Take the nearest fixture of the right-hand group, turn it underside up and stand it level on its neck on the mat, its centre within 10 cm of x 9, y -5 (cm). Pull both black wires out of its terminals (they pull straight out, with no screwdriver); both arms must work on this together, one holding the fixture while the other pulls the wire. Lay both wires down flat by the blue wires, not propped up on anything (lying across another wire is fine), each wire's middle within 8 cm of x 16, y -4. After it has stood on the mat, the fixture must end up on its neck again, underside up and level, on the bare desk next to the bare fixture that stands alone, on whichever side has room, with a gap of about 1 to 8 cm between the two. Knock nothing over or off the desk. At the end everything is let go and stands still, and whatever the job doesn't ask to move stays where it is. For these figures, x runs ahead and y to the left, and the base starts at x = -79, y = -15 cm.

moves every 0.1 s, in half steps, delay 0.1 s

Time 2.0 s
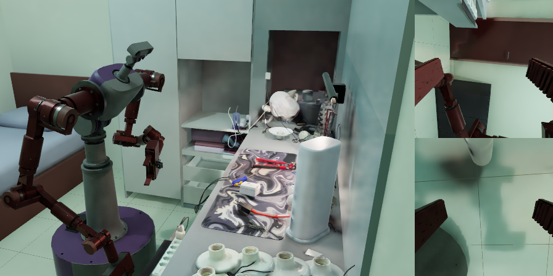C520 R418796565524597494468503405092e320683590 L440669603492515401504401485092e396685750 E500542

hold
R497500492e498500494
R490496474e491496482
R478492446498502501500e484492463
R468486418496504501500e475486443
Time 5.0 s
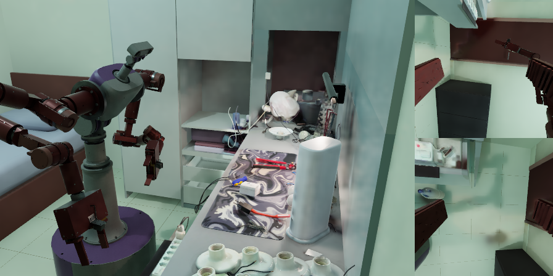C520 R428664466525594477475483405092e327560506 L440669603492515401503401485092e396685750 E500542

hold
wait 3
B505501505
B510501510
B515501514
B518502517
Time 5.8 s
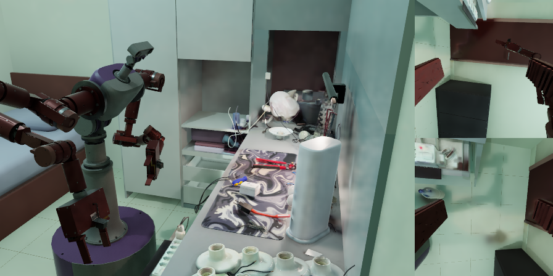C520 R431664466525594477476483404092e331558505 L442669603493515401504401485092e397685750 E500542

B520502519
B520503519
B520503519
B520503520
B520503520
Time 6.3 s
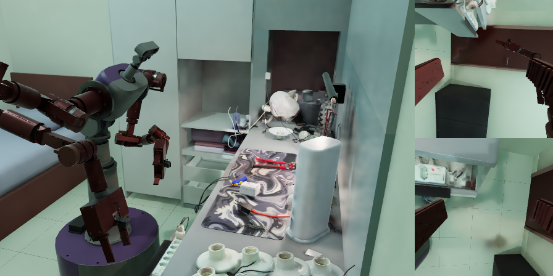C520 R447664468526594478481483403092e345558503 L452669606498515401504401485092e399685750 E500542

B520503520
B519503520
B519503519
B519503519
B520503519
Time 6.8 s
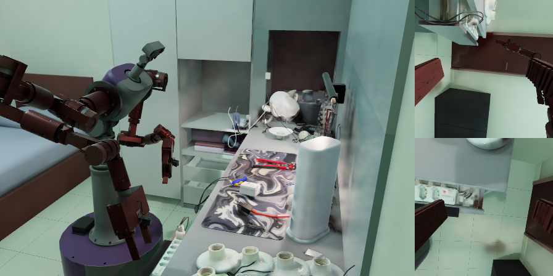C520 R461664470527594479485483403092e358558501 L460669608502515401505401485092e402685750 E500542

B520503519
B520503520
B520503520
B520503520
B520503520
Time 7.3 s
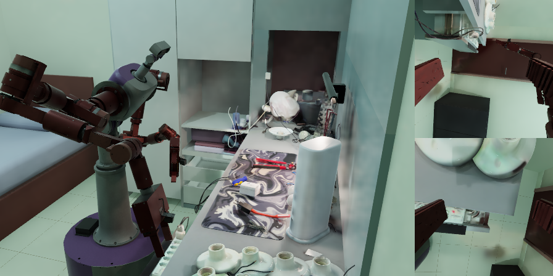C520 R478664474528594481489483402092e373558499 L471669612507515401506401486092e405685751 E500542

B520503519
B520503519
B520503519
B520503519
B520503520
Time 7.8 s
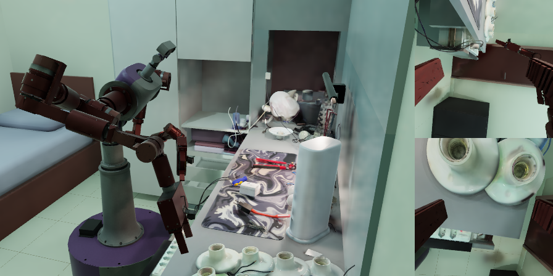C520 R494664478529594482494483402092e388558499 L480669615511515402506401486092e408685751 E500542

B519503520
B519503520
B519503520
B515502514
B510502509
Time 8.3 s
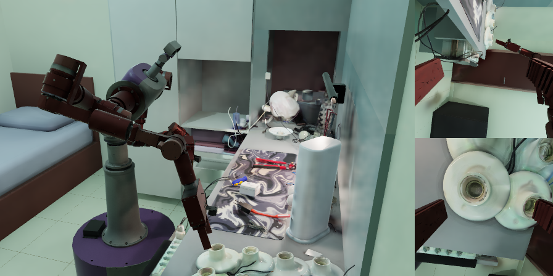C520 R509664483530594483498483401092e401558499 L489669619516515402507401486092e411685752 E500542

B506501505
hold
hold
hold
hold
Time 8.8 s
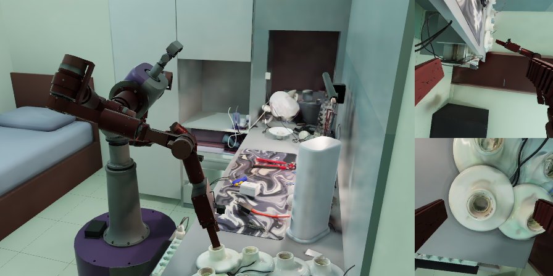C520 R513664484530594484500483401092e406558499 L491669620517515403507401486092e412685752 E500542

R500510502500498502484
R503518506500496502483
R503522508500496502493
R501522506
R501522506
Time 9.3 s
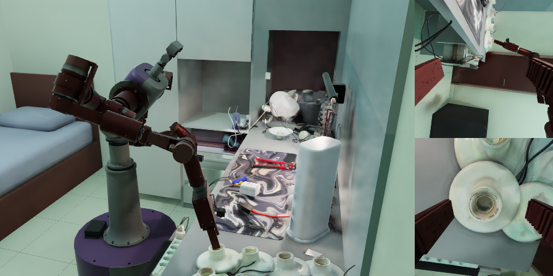C520 R512668485529595485501484401077e408559498 L491669620517515403507401486092e412685752 E500542

R503522506500498502500
R502522504
R502522500
R502522496
R502524496
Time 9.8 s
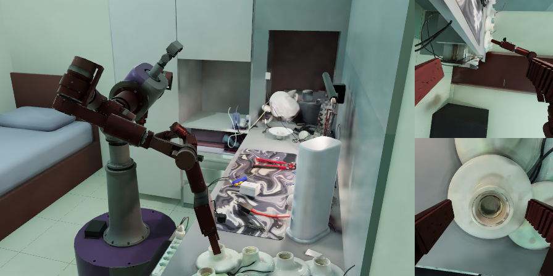C520 R513674486528595485502484401077e411559498 L491669620517515403507401486092e412685752 E500542

R502524496
R502522496
R502516496
R502512498
R500506500500500500460
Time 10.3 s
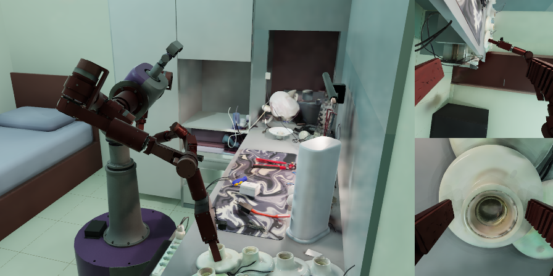C520 R513678485528595485502484401077e413561498 L491669620517515403507401486092e412685752 E500542

R500502500500500500460
R500500500500500500460
R500500500500500500460
R500500500500498500460
R500494500
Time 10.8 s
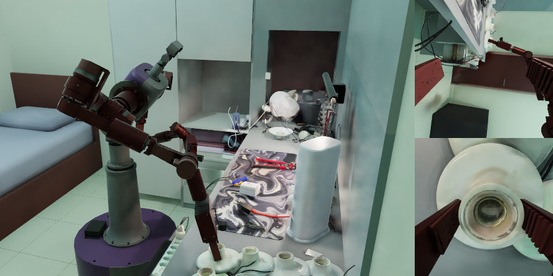C520 R513679485528595485503484401056e413561497 L491669620517515403507401486092e412685752 E500542

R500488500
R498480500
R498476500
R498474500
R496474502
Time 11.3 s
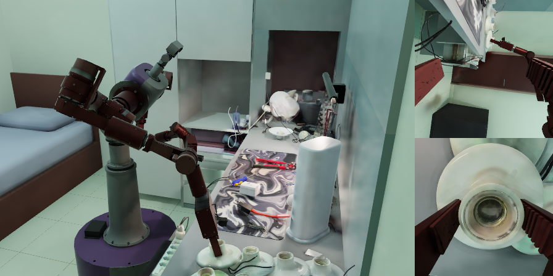C520 R514674485529595485503484401056e411560498 L491669620517515403507401486092e412685752 E500542

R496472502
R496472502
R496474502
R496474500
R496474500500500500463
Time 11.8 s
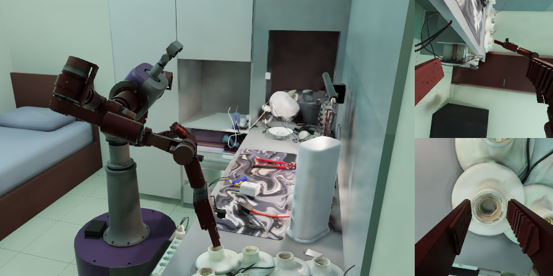C520 R512667486529595485503484401020e407559498 L491669620517515403507401486092e412685752 E500542

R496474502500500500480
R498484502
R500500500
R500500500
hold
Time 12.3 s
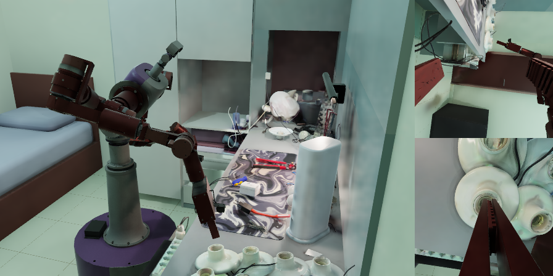C520 R512663486529595485502484401000e405558499 L491669620517515403507401486092e412685752 E500542

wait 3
R500504500500500500540
R502506498500500500540
R502504498500500500540
R502504498500500500540
R502504498500500500528
R502506498500500500507
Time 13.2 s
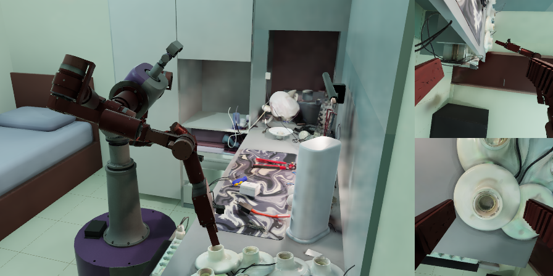C520 R512665485528595485502484401080e406559499 L491669620517515403507401486092e412685752 E500542

R502504498
R502504498
R502504498
R502504498
R502504498
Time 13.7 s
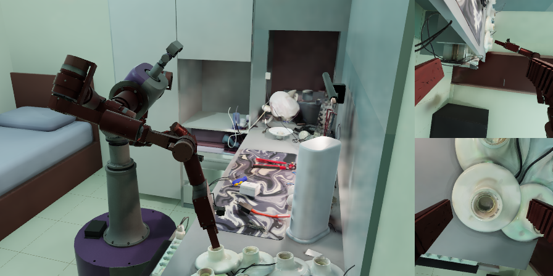C520 R512666485528595485502484401080e407559498 L491669620517515403507401486092e412685752 E500542

R502504498
R500504500500502498500
R502504500
R502504498
hold
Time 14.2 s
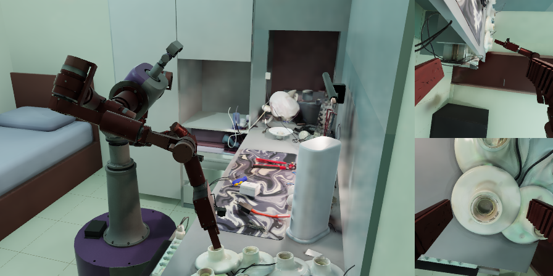C520 R513667485529594485502484401080e407559498 L491669620517515403507401486092e412685752 E500542

hold
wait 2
R500510502498500500500
R500516504496502502500
R498520504
R498518502498502502500
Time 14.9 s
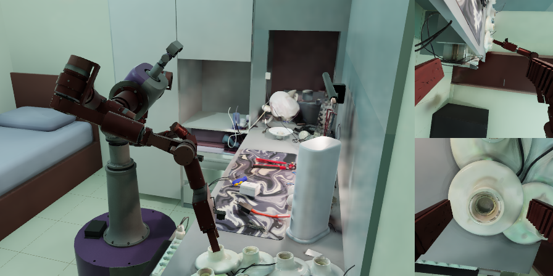C520 R513670485528595483501482402080e409558498 L491669620517515403507401486092e412685752 E500542

R500512502
R500512500
R500512498
R502514498
R502510498
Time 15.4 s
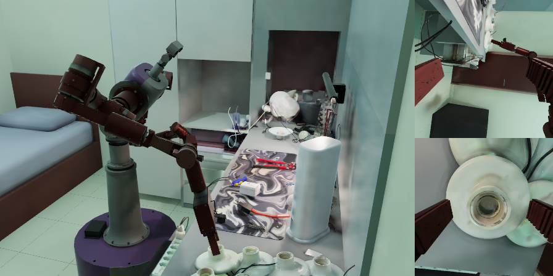C520 R512673485527595483500482402080e411558499 L491669620517515403507401486092e412685752 E500542

R500508498
R500508498
R500510498
R502508498
R502508498
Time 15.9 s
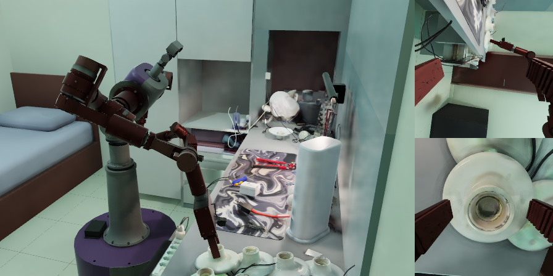C520 R513675484527595483500482402080e412559498 L491669620517515403507401486092e412685752 E500542

R500506500
R500504500
R500504500
R500506498
R500506498
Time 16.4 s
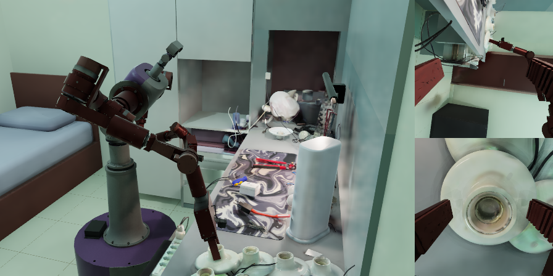C520 R513676484527595483500482402080e413559498 L491669620517515403507401486092e412685752 E500542

R500506500
R502504500
R502504500
R500506498
R500504498
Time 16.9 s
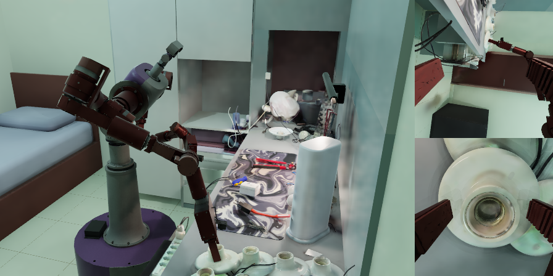C520 R513678484527595483500482402080e414559498 L491669620517515403507401486092e412685752 E500542

R500504500
R500506500
R500506498
R502504498
R500502500500500500460
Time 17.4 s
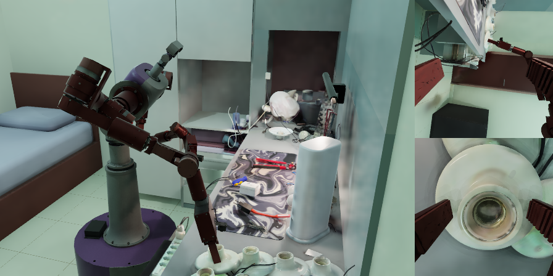C520 R513679484527595483500482402080e414560498 L491669620517515403507401486092e412685752 E500542

R500502500498500500460
R500500500500500500460
R500500500500500500460
R500500500500500500460
R500500500500500500460
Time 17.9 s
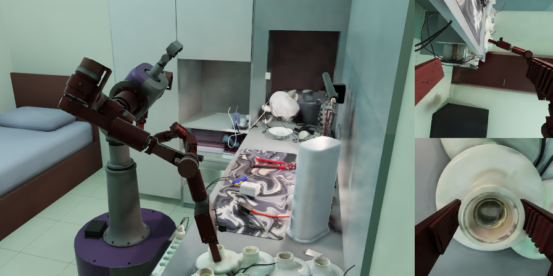C520 R513679484527594482500481402057e414560498 L491669620517515403507401486092e412685752 E500542

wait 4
R500494500
R498488500
R496480500
R498476502
R498474502
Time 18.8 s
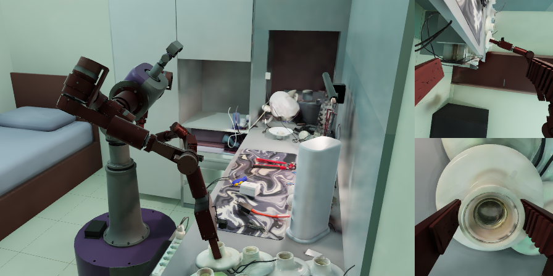C520 R513675484528594482500481402057e412559498 L491669620517515403507401486092e412685752 E500542

R496474502
R496474500
R496474500
R496474502
R496472502
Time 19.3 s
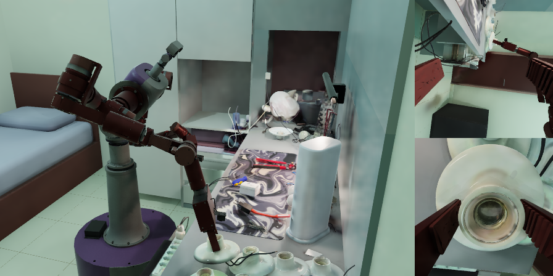C520 R512669484528594482500481402057e409558499 L491669620517515403507401486092e412685752 E500542

R496472500
R496474500
R498486502
R500496500
hold
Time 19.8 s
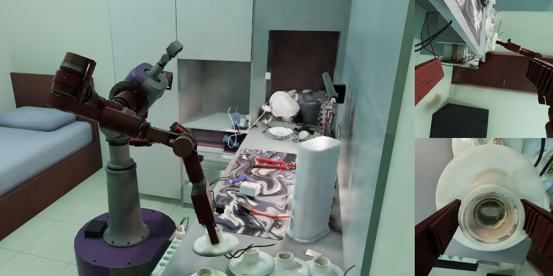C520 R512664484528594482500481402057e406557499 L491669620517515403507401486092e412685752 E500542

hold
R513498531507502493490e494504499
R543486610530506477490e477520494
R573456704558510458490e459542488
R584406773583512447490e446562485
R570354802597512448490e446576485
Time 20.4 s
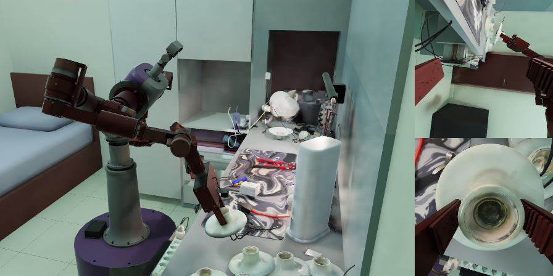C520 R524655523551584515493522403057e400565497 L491669620517515403507401486092e412685752 E500543

R541318789600512456490e456582486
R507310747593506467490e467580489
R484336682576502478490e477566492
R480396604547500489490e489542495
R490458539518498496490e496516498
